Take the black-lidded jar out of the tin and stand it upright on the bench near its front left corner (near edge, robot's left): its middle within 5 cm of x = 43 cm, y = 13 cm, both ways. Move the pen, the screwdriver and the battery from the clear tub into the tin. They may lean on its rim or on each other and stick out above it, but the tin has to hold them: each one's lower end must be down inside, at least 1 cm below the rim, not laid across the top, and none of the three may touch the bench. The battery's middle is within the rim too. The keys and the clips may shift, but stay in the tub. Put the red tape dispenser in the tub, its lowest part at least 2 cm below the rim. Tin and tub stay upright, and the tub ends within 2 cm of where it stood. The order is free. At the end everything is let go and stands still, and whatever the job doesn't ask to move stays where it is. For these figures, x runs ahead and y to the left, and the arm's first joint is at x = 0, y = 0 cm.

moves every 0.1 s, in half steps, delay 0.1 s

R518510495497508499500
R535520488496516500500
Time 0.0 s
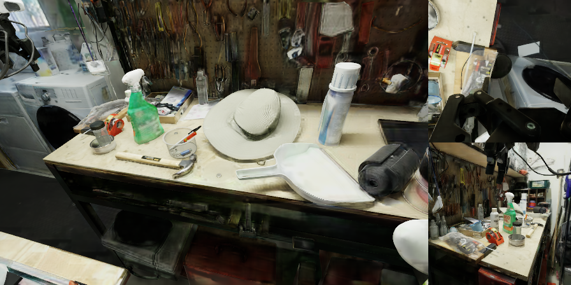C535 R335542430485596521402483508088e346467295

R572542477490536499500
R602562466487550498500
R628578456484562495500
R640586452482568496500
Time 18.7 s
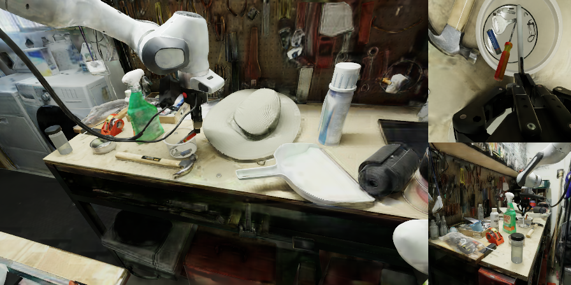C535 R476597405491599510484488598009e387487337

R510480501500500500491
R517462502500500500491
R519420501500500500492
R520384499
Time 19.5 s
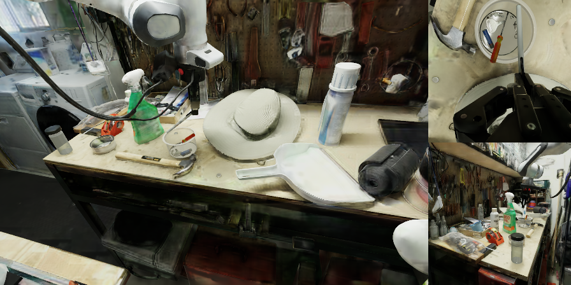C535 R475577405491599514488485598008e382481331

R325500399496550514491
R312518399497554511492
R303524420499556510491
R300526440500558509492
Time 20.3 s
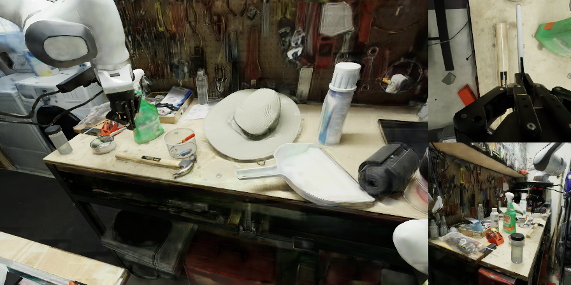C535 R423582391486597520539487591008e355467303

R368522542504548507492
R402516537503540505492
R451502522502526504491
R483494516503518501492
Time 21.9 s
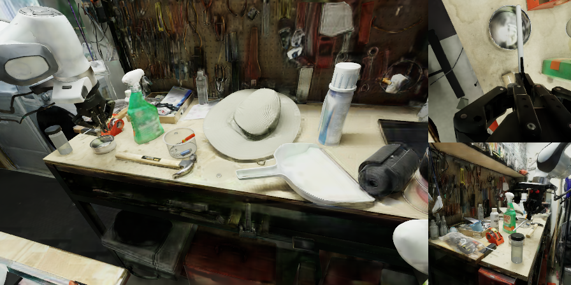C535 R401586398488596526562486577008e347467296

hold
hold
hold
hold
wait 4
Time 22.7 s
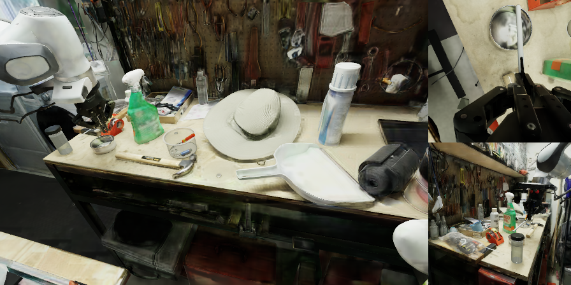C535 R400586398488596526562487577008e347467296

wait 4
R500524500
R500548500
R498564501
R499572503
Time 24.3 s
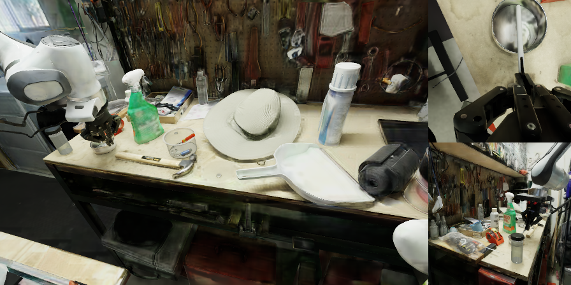C535 R399601400486596524563490577008e353467308

R500504500503498494491
R499504498503498494491
R498504496504498495491
R497504495
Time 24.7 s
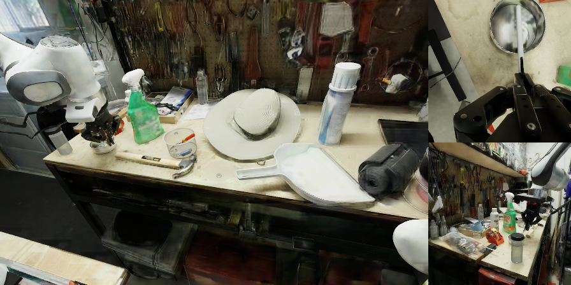C535 R399601400487596525563488577008e353467308

R500500496
R503498496
R502494499
R500494500
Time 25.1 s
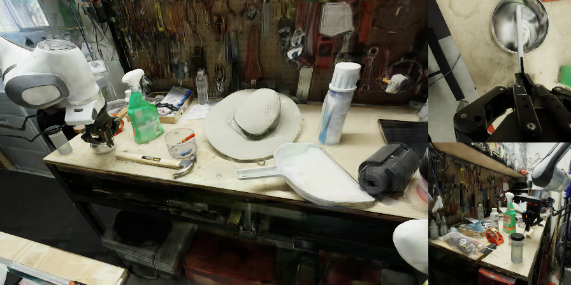C535 R399602400488596525562487578008e353467308

R498494501
R497494499
R497496499
hold
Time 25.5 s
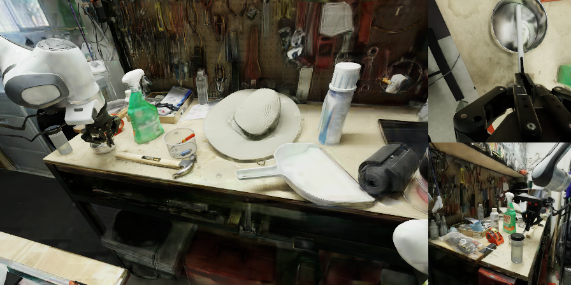C535 R399601400488596526562487577008e353467307

hold
hold
hold
R499500498498500501518
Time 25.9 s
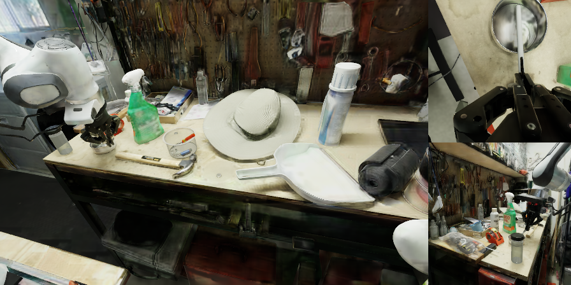C535 R399601400488596526562487577008e353467307

R500500500498500501518
R500498500498500501518
R500498500498500501510
R503476494
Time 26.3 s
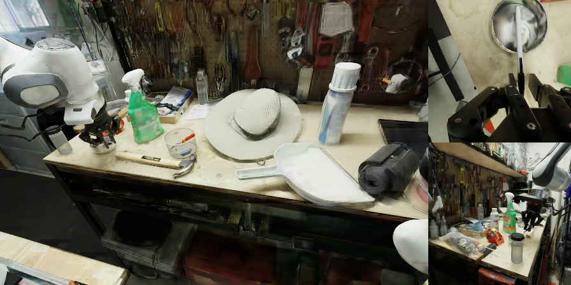C535 R399601400488596526562487577026e353467307

R505454488
R542422473493492488500
R580398459489488476500
R625400449484482461500
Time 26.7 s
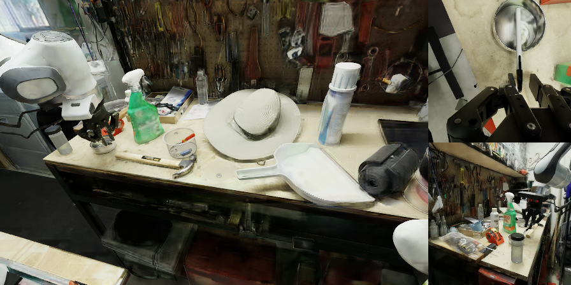C535 R401596398489596525559486580027e351467303

R653412443482478453500
R671444446480476450500
R679472453477474449500
R687496476476472447500
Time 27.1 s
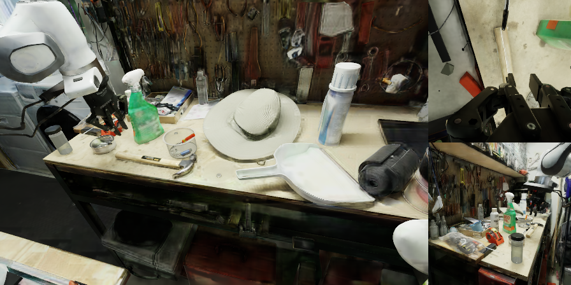C535 R422583389509598518546480587027e347467297

R695510499475468445500
R688524542476466447500
R679534574477468449500
R642536591483474459500
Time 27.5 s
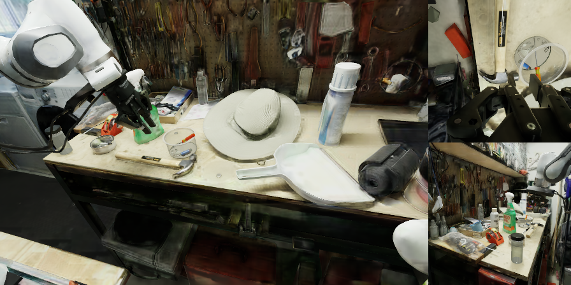C535 R448580385535593509526481595027e352467303

R610538595488480470500
R570532576495488482500
R545524553499494489500
R526516536502496495500
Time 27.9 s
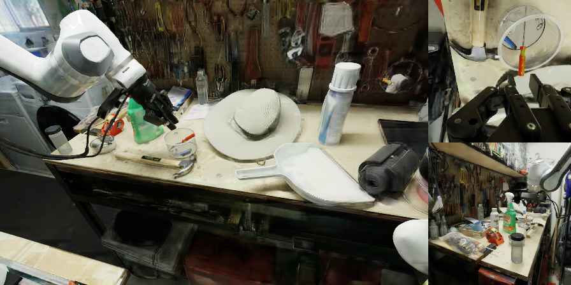C535 R462583394548588507515485598027e363469314

R516512525
R513510520
R510512519
R509514518
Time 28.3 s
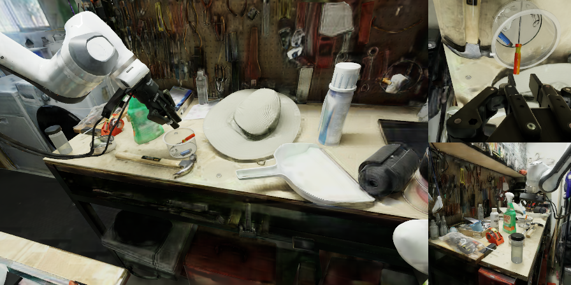C535 R463583396549587507514484598027e365470316

R507514512
R505508509
R504502503
hold
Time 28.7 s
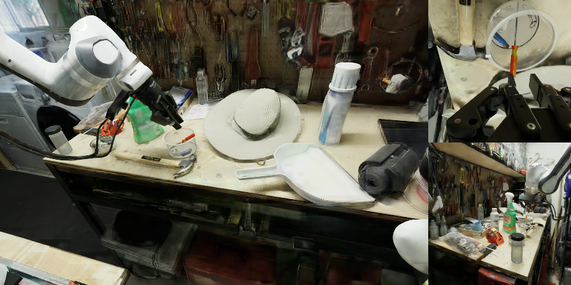C535 R464585398549587508513484598027e367471317

R499496498
R496496497
R496498497
R496498497
R496498497
R496498497
R496498497
R496498497
R496498497
R496498497
R496498497
R496498497
R496498497
R495500496
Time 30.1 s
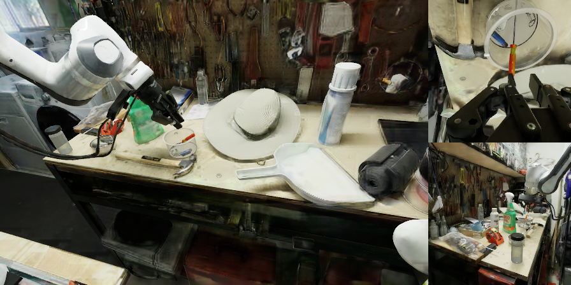C535 R465585398549587508513483598027e367471317

R495500496
R496502497
R498500496
hold
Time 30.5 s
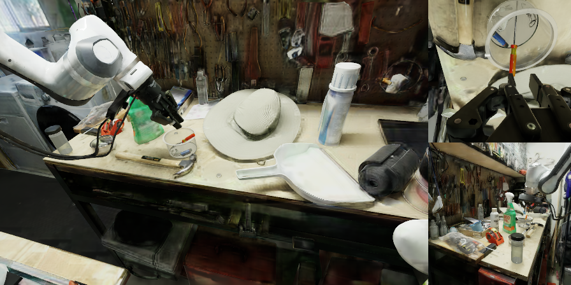C535 R465585398549587508513483598027e367471317

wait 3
R501522502
R503542505500504500500
R507568508
R512588514501506502500
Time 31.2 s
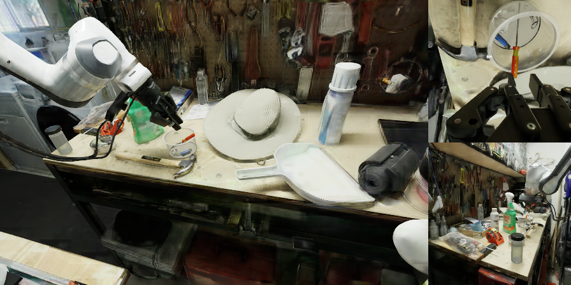C535 R464587397550586507513484598027e367471318

R520586516
R527576520
R535560522
R540550524
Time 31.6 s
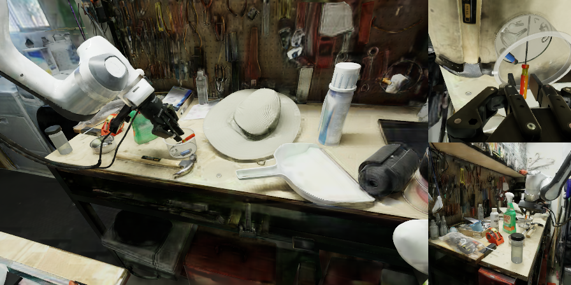C535 R464597396549587505516485598027e372473321

R536536524
R528524523
R522518520
R518516517
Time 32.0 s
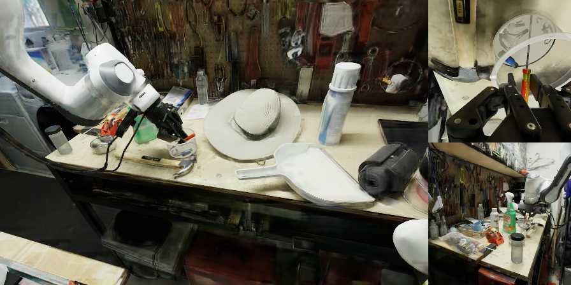C535 R466601397549587506516485598027e375475324

R517512516
R517512516
R515512515
R510510510
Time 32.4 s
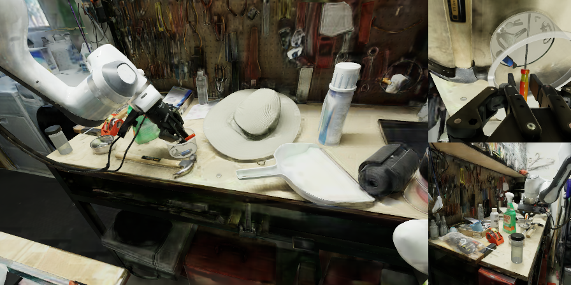C535 R467601398549587506516484597027e376476325

R506506506
hold
hold
R499496498
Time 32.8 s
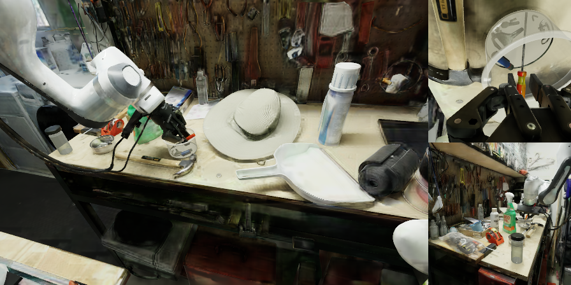C535 R468603399549587507516484597027e378477326

R496496497
R496496497
R496496497
R498496496
R498496496
R498496496
R498496496
R498496496
R498498496
R498498496
R495500496
R495500496
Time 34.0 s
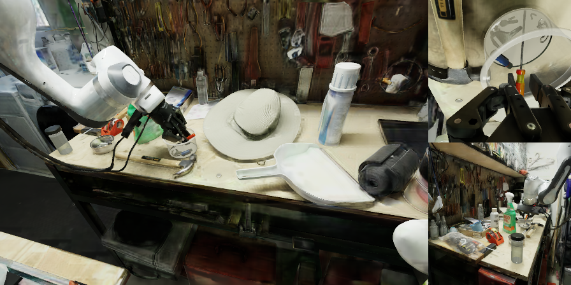C535 R469602399549587507516483597027e378477326

R495502496
R495502496
R496500497500500500472
R499500498500500500472
R500498500500500500476
R500498500500500500485
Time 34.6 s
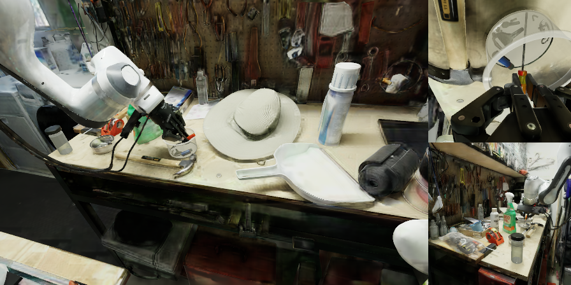C535 R468603399549587507516484597013e377477326

R506480499500500500489
R512464498500500500489
R514424492502502504489
R516392487501504506490
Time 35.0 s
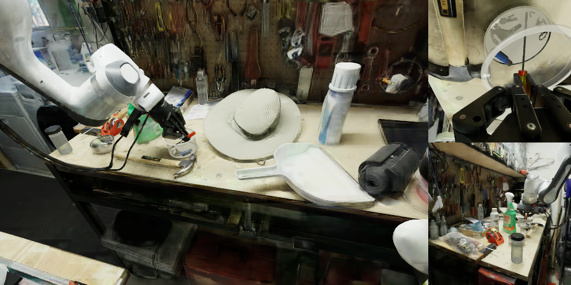C535 R469600399550586508516482597011e376476325

R480376467507512517490
R444374451510518527490
R387414434513520532490
R345452422514520534490
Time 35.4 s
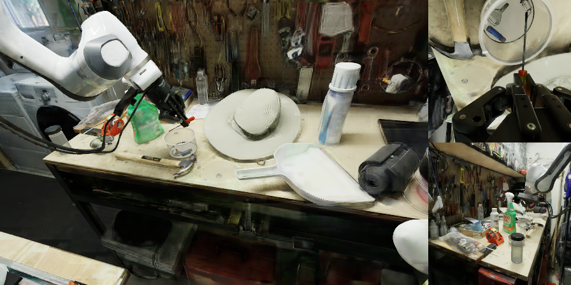C535 R468583396544589509525478594011e367471317

R314484430514520535490
R299500443515520537490
R294502472517520536490
R296500496516520534490
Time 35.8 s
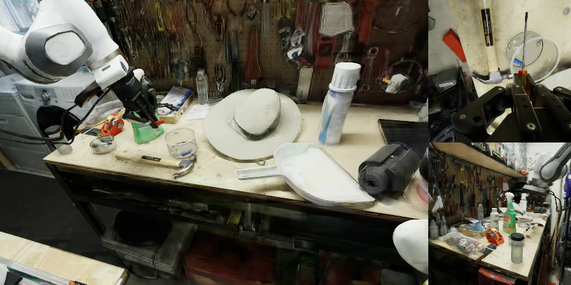C535 R445580388530595512540476588011e352467304

R302502520518522533490
R307506538518524533490
R316516556519526535490
R325526567519528535490
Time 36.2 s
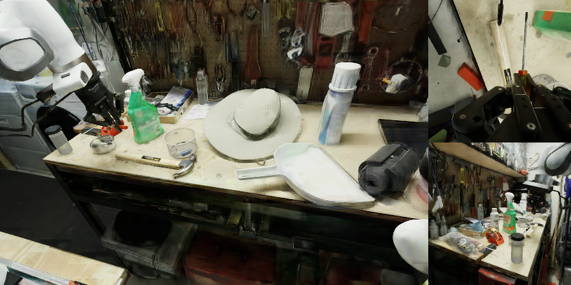C535 R416581391515597518553476581011e341467294

R341538581518526533490
R356546591518526533490
R391544584516522525490
R420542575511518521490
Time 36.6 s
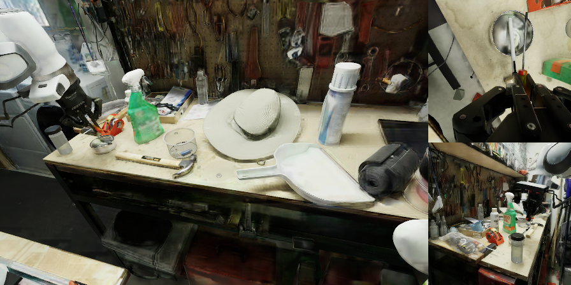C535 R392586400502597526566479573011e340467293

R457530555508512514490
R481518540505508509490
R494506531504506507490
R497500529503506505490
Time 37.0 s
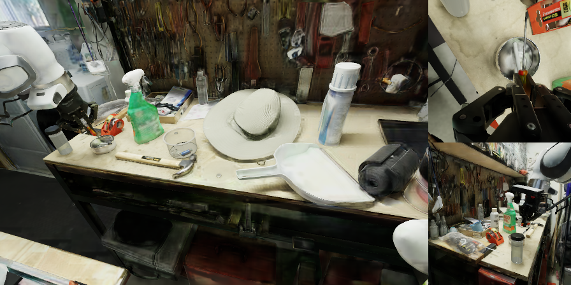C535 R384591405498596528570481569011e343467297

R497496529503504505490
R497496529505504504490
R498498526
R497500520
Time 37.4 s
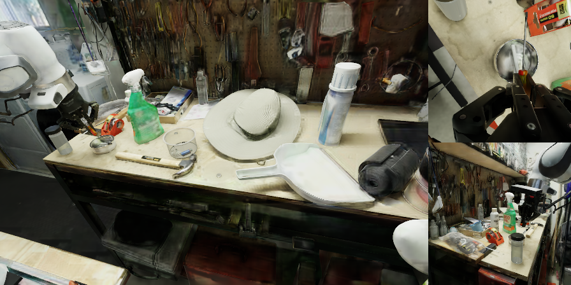C535 R384590407497595530572481567011e343467297

R499502510
R500502504
hold
hold
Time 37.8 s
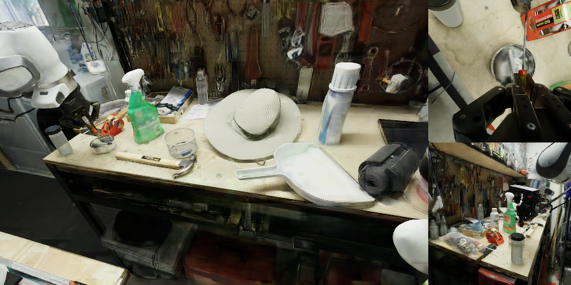C535 R384590409497595530573482566011e344467299

hold
hold
R500498496
R500498496
R500498496
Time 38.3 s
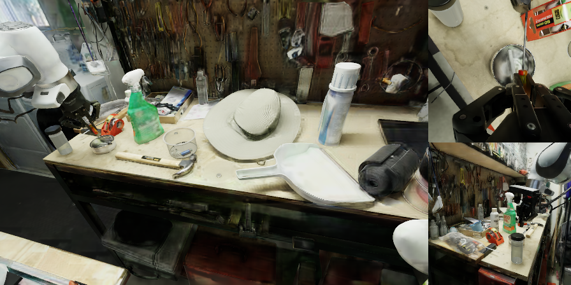C535 R384591409496595530572482567011e344467300

R500498496
R500498496
R500498496
R500498496
R500498496
R500498496
R500500496
R500500496
R500502496
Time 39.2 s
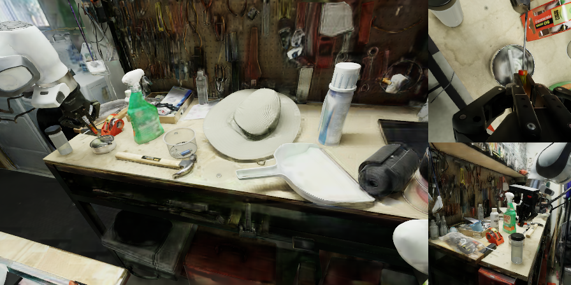C535 R384590409497595530572481567011e344467299

hold
hold
hold
hold
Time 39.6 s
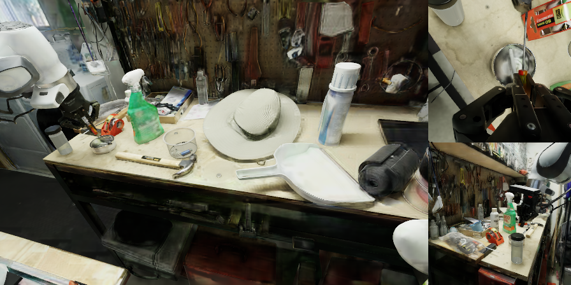C535 R384590408497595530572481567011e344467299

hold
R497512506507498508490
R491524512515496515490
R481546519529492528490
R476566527538488536490
R481572524533488532490
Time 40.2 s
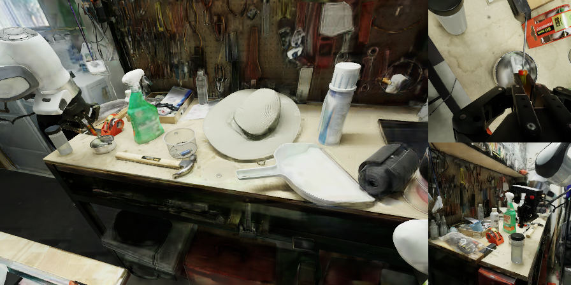C535 R381592409487591539573482566011e347467300

R492570523529490525490e551508586
R502562524517492514490
R504550528508494507490
R502540529502496504490
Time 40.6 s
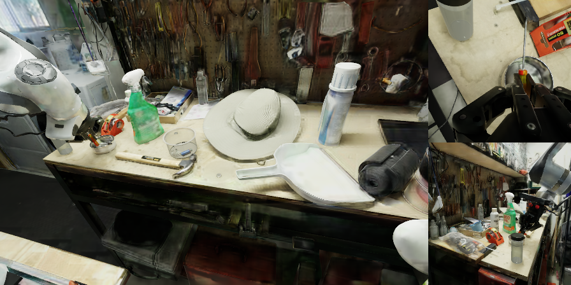C535 R379601409475582551573481566011e353467306

R501536527
R501530522
R501528515
R500526513
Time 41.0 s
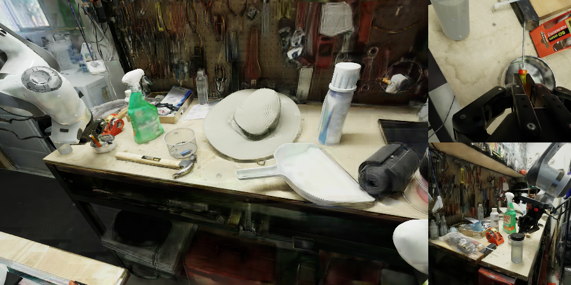C535 R379603411475581553572480566011e354467310

R501524511
R501524511
R501524511
R501522511
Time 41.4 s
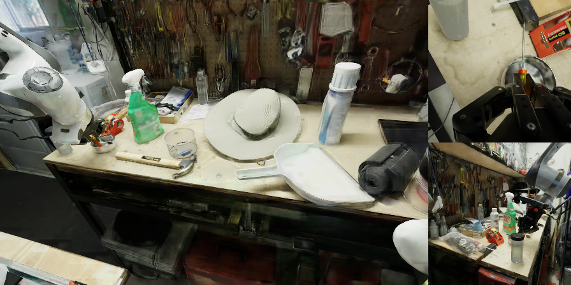C535 R380604411475581553572480566011e354468311

R500520509
R501516506
R502510504
R501504502
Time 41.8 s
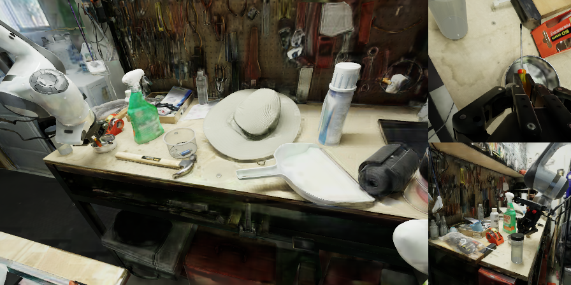C535 R379606412474582551572481567011e355468314

hold
hold
hold
hold
R499498498500500500514
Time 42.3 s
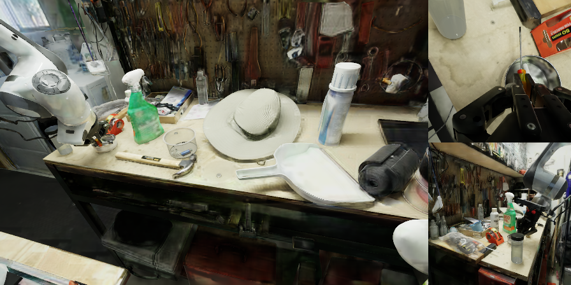C535 R380606413473582551572482567011e355468315

R498498496500500500509
R498498496500500500509
R499496498
R503472496
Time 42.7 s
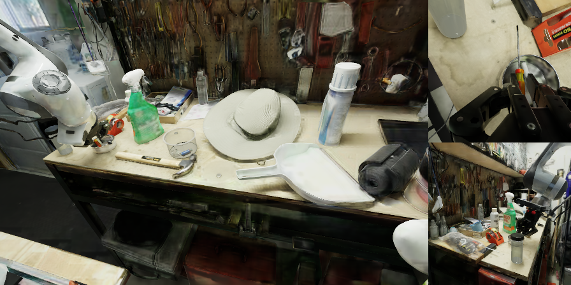C535 R380607412473582551572482567020e355468315

R507452492
R522410477497486495500
R533370464493476490500
R566368433487462484500
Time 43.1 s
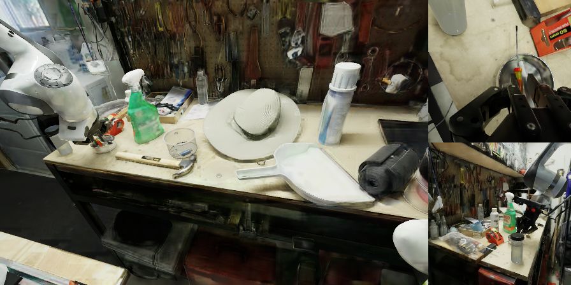C535 R382603412473584547568482571020e355468312

R595378406482452480500
R624410392478446476500
R642440392477444474500
R654464410474442473500
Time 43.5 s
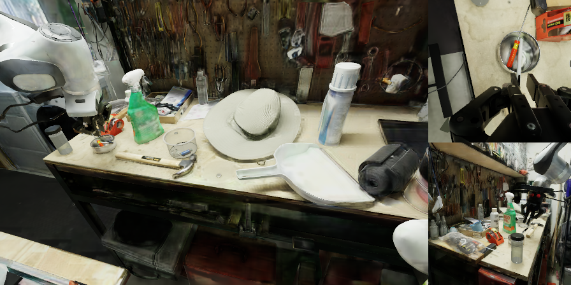C535 R395588400471590532545483588020e353467299

R662480426474440473500
R672490444473440471500
R679498458471440472500
R686504475470436473500
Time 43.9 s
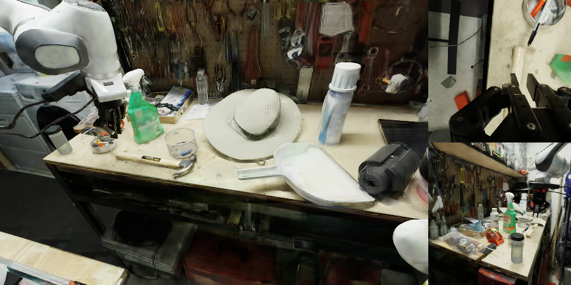C535 R418585386478596514515489598020e356467302

R690506491469434471500
R692508519469432471500
R692508540468432470500
R669522561468432470500
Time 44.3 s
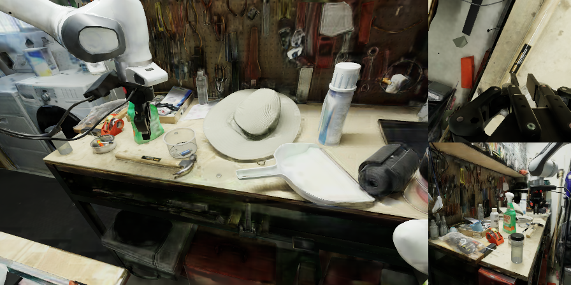C535 R444586384491599496482503598020e365470316

R651534573466434471500
R597546570473446476500
R555552568480456479500
R527534551488472486500
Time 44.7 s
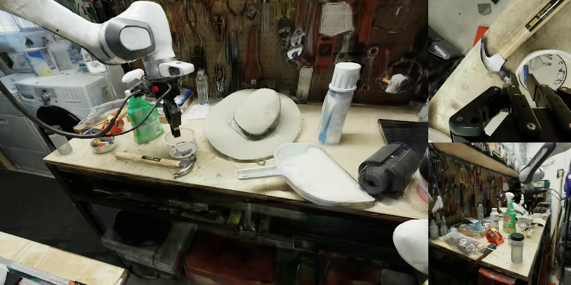C535 R462591390507598480455521587020e373477331

R516514534495482491500
R515494524501490493500
R516486517503494494500
R515486515503496494500
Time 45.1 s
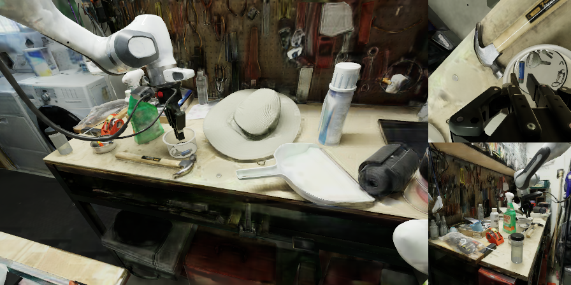C535 R463596394511597476449526582020e375480336

R514488513503496494500
R508490511503496496500
R504494507
R499496503
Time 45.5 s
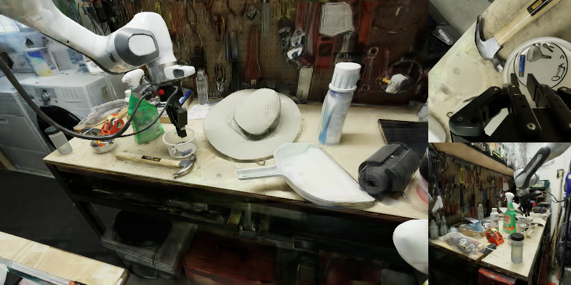C535 R465595395514596477448526581020e375480336

hold
hold
hold
hold
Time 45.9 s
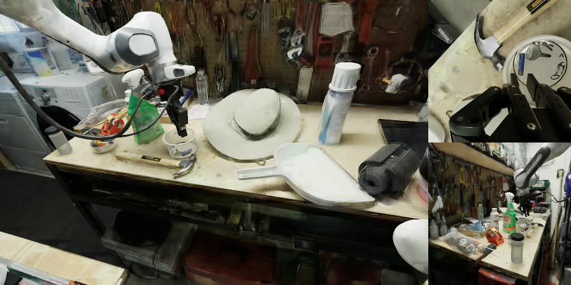C535 R465594396514597478448526581020e375480336

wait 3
R496502497
R496502497
R496502497
R496502497
R496502497
R496502497
hold
